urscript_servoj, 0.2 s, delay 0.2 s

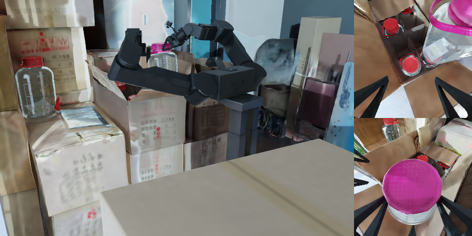R joints 56 168 -105 -112 -112 -73 56, 388 62 1117, 67 40 -62, 51 -86 -1, 97. L joints 144 -67 -112 108 117 4 -76, 386 267 1070, 44 -37 -82, -64 -77 0, 100. Camera -959 1178 1343, 70 -62 -34, -66 -75 0
servoj([0.9850, 2.9271, -1.8261, -1.9520, -1.9592, -1.2783, 0.9749]) # right
rq_move(7) # right
servoj([2.5067, -1.1660, -1.9495, 1.8815, 2.0448, 0.0631, -1.3208]) # left
rq_move(0) # left

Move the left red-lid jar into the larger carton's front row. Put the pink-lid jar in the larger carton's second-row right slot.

servoj([1.0022, 2.9311, -1.8484, -2.0656, -1.9843, -1.3812, 0.9835]) # right
rq_move(97) # right
